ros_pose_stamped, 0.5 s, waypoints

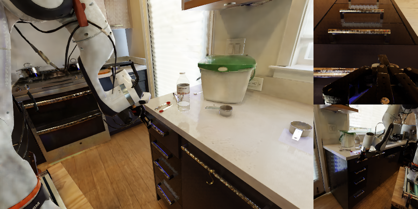R 546 78 -83, 32 -10 -94, 26 96 -1, 0. Camera 80 -479 372, 64 65 -41, 69 -72 -8
pose: {position: {x: 0.5459, y: 0.0782, z: -0.0835}, orientation: {x: 0.130, y: 0.977, z: -0.028, w: 0.168}}
gripper: {position: 0.0005}

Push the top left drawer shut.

pose: {position: {x: 0.5671, y: 0.0762, z: -0.0835}, orientation: {x: 0.124, y: 0.978, z: -0.023, w: 0.168}}
